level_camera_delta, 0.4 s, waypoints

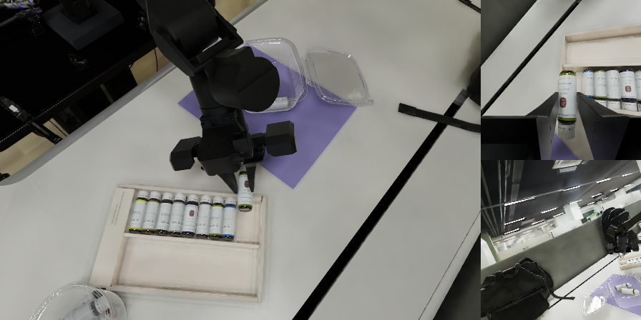R 7 434 171, 25 79 -55, -96 29 -1, 19. Camera 544, 0 89 45, 100 0 0

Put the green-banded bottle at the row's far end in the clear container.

R546501618503450519481
